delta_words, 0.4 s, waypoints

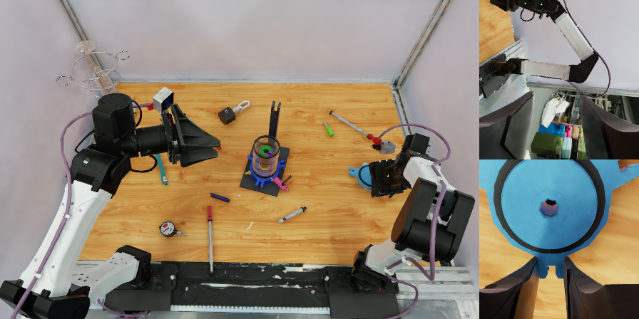R 414 926 416, -8 94 33, 99 3 17, 24. L -69 562 360, 93 19 31, 21 -98 -2, 43. Camera 962, -2 86 50, 100 2 0

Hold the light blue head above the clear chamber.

R right 5 up 21 away 10 tipaway 3 tipright 1 close 24 L right 0 open 1
